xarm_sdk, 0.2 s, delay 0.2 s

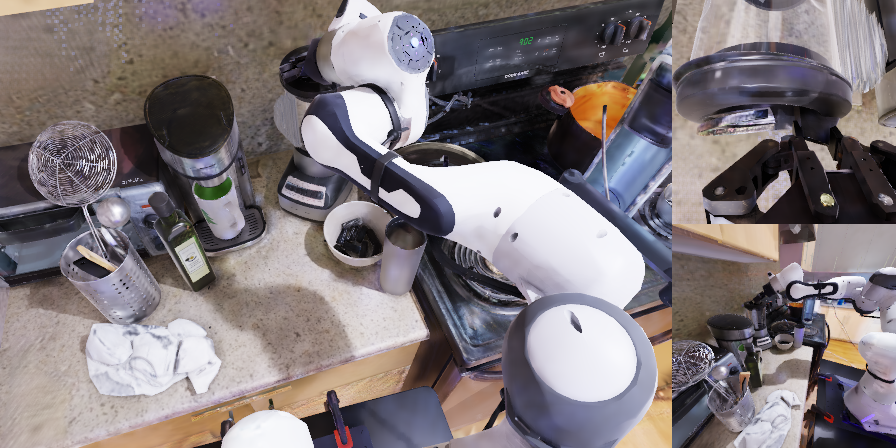R 694 -213 360, 80 25 -54, -29 96 0, 28. Camera -12 -60 832, 57 -18 -80, -31 -95 0
arm.set_servo_cartesian([694.3, -212.6, 359.6, 179.9, 57.2, -163.1])
arm.set_gripper_position(267)

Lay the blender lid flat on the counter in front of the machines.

arm.set_servo_cartesian([694.2, -212.7, 391.3, 180.0, 57.3, -163.0])
arm.set_gripper_position(0)
